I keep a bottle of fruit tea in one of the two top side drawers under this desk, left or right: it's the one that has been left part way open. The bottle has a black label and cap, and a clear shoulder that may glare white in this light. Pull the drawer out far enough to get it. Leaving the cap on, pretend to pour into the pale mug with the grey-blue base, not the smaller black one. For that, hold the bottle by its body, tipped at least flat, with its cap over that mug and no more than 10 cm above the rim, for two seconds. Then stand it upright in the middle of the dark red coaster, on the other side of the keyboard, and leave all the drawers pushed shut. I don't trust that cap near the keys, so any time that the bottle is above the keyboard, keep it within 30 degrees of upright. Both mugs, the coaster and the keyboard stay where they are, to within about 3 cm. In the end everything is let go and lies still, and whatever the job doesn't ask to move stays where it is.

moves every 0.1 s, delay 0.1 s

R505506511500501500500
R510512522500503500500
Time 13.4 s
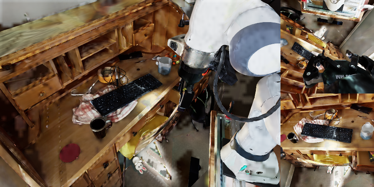C544 R536607350492600504484503401088e658533322

R516518533500504500500
R518521541500504500500
R520522544500503501500
R515517535
R515517534501502501500
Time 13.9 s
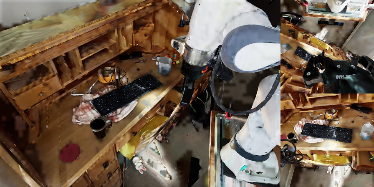C544 R541613361495600503477502403088e658533320

R516518535501502501500
R518520539501503501500
R515517533
R515518535501502501500
R515519537501502501500
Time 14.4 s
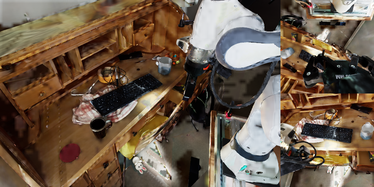C544 R547620373495600503472501404088e656533317

R517522541501503500500
R514519534
R514519535500502500500
R514520537500502500500
R517521541500503500500
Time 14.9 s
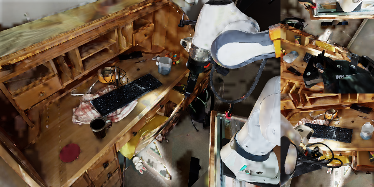C544 R553626385495600503467501405088e651530317

R515518534
R515519536500502499500
R515519538501502499500
R517520543501502499500
R515516537
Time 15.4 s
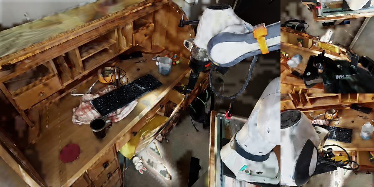C544 R558633397495600502462500407088e644525320

R515517539500502499500
R516518542500503499500
R518520546500503498500
R516517540
R516518541501502498500e473489532
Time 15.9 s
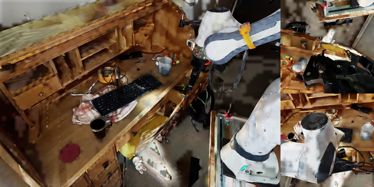C544 R564640409495600501458499409088e635520327

R517519542501502498500e472490534
R519520545501503498500
R515517538
R514517539501501498500
R513519541500502499500
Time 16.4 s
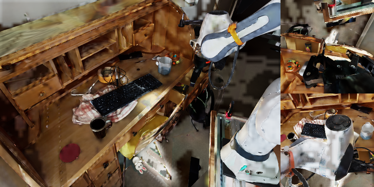C544 R571647422497600502453500412088e626517337

R514521544500503499500
R512517538
R512518540500502498500
R512519541500502499500
R515521545500503499500
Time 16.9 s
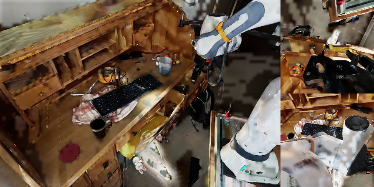C544 R576653434497600501449499414088e615516348

R514518540
R515519541501502498500
R515520543501502498500
R517522546501503498500
R515518540501502497500
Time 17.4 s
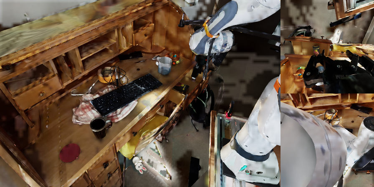C544 R581660446496600500444498417088e601518358

R518520542501502497500
R517521543501502498500
R517521544500502498500
R515519538500502498500
R512517534
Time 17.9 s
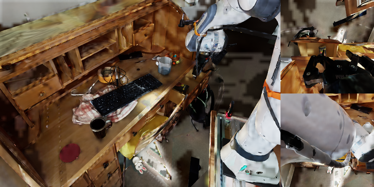C544 R588667459499600501440500420088e588525369

R508515529499501500500
R506512526
R505510523499501501500
R504508519
R502507516499501502500
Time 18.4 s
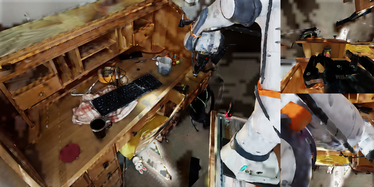C544 R593672468501600501438502422088e583531378

R501505513
R500504512
R500504511
R500504511499500502500
R499503509
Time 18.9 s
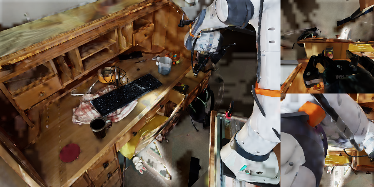C544 R594674472501600501436502423088e582534382

R498502507
R497500505
R496499503
R496499503
R496499502
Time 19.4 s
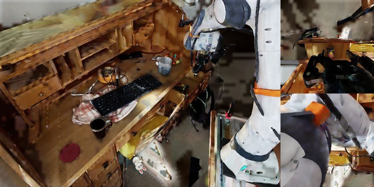C544 R595675474502600501436502423088e582535383

R497499502
hold
hold
hold
hold
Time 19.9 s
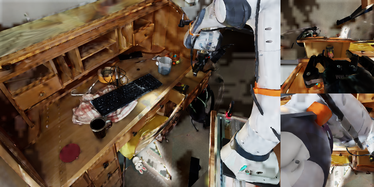C544 R594675474500600500437500423088e582536384

hold
R501510503
R502520506
R504533510
R506543514
R507542516
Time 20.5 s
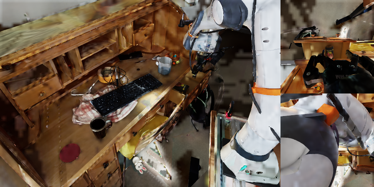C544 R594680475498600499437498423088e581539387

R508544518502500497500
R507545520502500497500
R505540519502500498500
R508541518
R510542517503500498500
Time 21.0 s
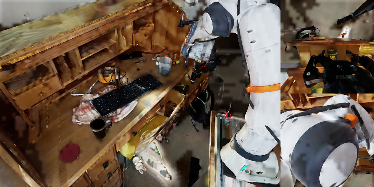C544 R595695478499600497436497423088e580550396

R517531508503500498500
R522520500503499498500
R529509489503499499500
R533500481503500499500
R534497477
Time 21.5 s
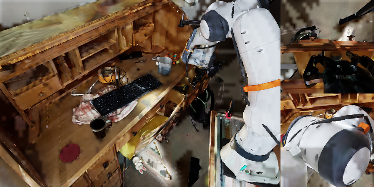C544 R600706479499600498437498422088e582557402

R540495468
R542493462
R542492461
R543492458
R544491457
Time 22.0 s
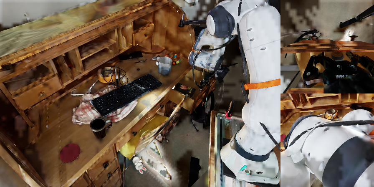C544 R612707472499600499437498422088e587554402

R542491458
R543491458
R543491457
R541491459
R542491458
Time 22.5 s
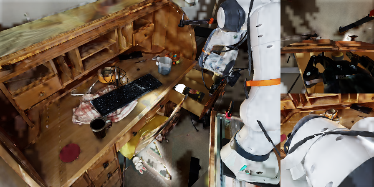C544 R626707461499600499437498422088e596550402

R542491458
R534491465
R530491468
R527491470
R511486484
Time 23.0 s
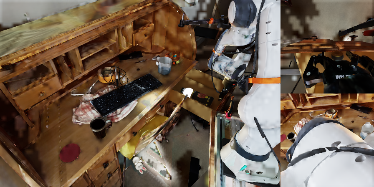C544 R638707451498600499437498423088e603547401

R497482496
R480480507500499496500
R468479514499499494500
R462481516497499494500
R459484517496499493500
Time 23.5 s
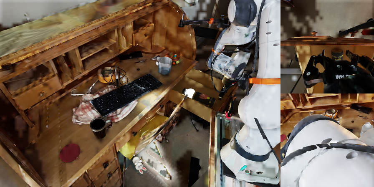C544 R634704453500600499438499422088e601546399

R460487518495499492500
R466490517494499491500
R468493518494499489500
R470496519494499489500
R472497519495499489500
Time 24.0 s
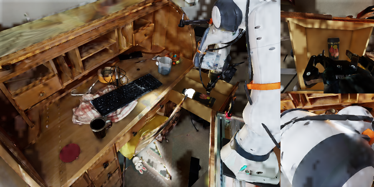C544 R616700460506600493441498419088e586546396

R483498515496500490500
R488498514497500491500
R492498512497500492500
R493497511497500492500
R493496510498500492500
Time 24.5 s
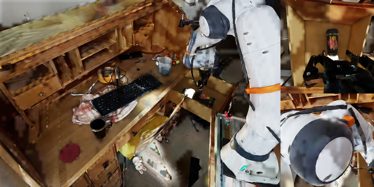C544 R606701465513598488443497418088e577551396

R494496509499501493500
R496496507499501493500
R498496506499501493500
R499495505499501494500
R499495505499501494500
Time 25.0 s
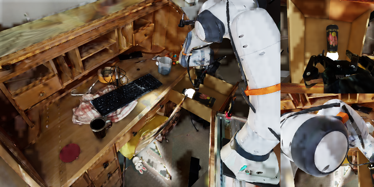C544 R601701467516598486444497417088e574553396

R499495505499501494500
R502495504500501494500
R504496502500501494500
R506496501500501495500
R506496500500501495500
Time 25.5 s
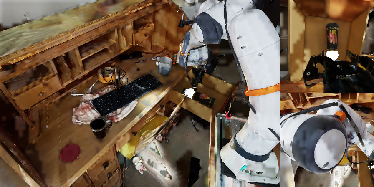C544 R599701469517597485444497417088e572554396

R506495500501501495500
R506495500501501495500
R504496500501501496500
R503497499
R502499498
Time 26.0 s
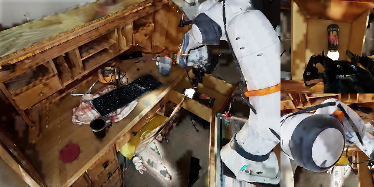C544 R601700469521597485444500417088e571555395

R502500498
R501500498
R501500498
hold
hold
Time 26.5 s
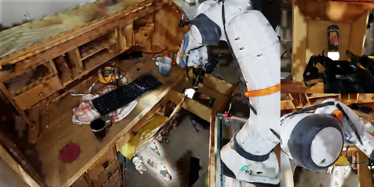C544 R601700469522596485444500417088e571555395

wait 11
R500509498
R502520496500498501500
R504534493
R507546492500497501500
R508546494499497500500
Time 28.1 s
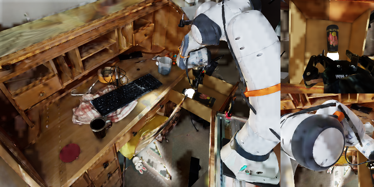C544 R601703467522597486444500417088e571556396

R510550496
R510552498
R508547501
R507542503
R504530505
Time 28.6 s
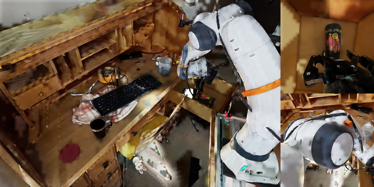C544 R605717463524596485446501416088e571564401

R501521507
R499514507
R498511506
R498511505500499503460
R499511504500499503460
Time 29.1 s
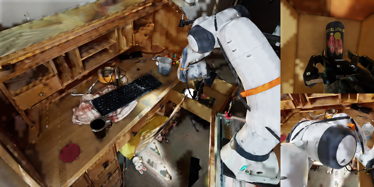C544 R606721464524596486446501416087e572567403

R500510504500500502460
R501508503500500501460
R501505501500500500460
R500505501500500500460
R500505500500500500460
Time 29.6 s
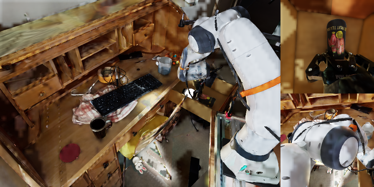C544 R605722464522597486446500416067e573568403

R500505500
R500505500
R500505500
R500505500
R503493498
R506481496
R508459492
R510437489
R505418485
R500430482
R493427477
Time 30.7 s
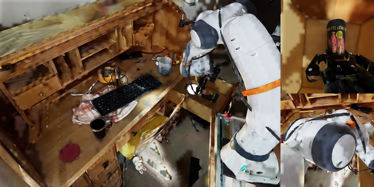C544 R609711467523597488446502416067e573560400

R490426472500500498490
R489420469503500496490
R489438470502501497490
R484437466504502496490
R484435465506503495490
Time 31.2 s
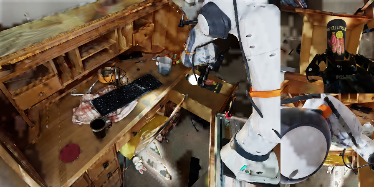C544 R606688464526596493449508414067e573543386

R489448469505503496490
R489466473503503499490
R495483477500503501490
R502491482499503500490
R504493487499503500490
